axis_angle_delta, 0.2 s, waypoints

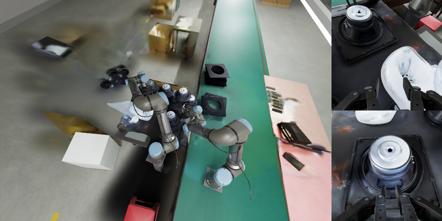R 437 210 87, -1 56 -83, 100 -3 -3, 23. L 492 579 149, -43 -41 -81, -83 54 17, 52. Camera -263 91 1304, 51 19 -84, 37 -93 1

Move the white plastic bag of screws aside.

right position: 0.0 0.1 0.1; rotation: -0.15 -0.43 -0.89 0.7; gripper: 2.4
left position: -0.5 -0.6 -2.9; rotation: -0.09 -0.26 0.96 0.9; gripper: 5.2
